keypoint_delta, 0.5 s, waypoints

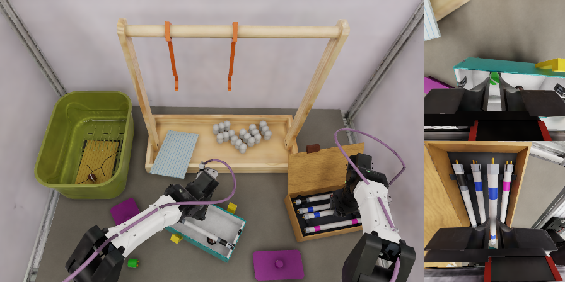R 415 958 298, 26 97 -1, 17 -5 -98, 15. L -41 974 302, 14 92 36, 94 0 -35, 23. Camera 1050, 1 86 50, 100 -1 0

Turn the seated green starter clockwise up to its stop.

R500500500503500484497501515 L494505504496500491545500485
